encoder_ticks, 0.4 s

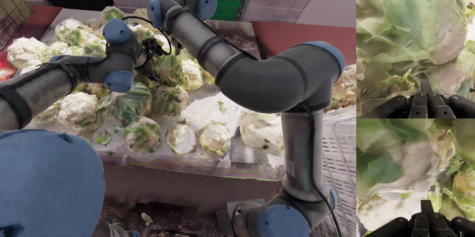R joints -66 -133 -51 -87 94 -94, 756 -89 201, -4 6 -100, 89 46 -1, 1. L joints -96 -107 -102 -44 76 38, 606 35 180, 25 -28 -93, -74 -67 0, 0. Camera 76 5 760, 48 -9 -87, -10 -99 4
1302,537,1472,1054,3121,982,1,952,834,883,1546,2909,2485,0

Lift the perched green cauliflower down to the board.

1309,541,1429,1093,3121,989,0,945,812,888,1564,2911,2479,0
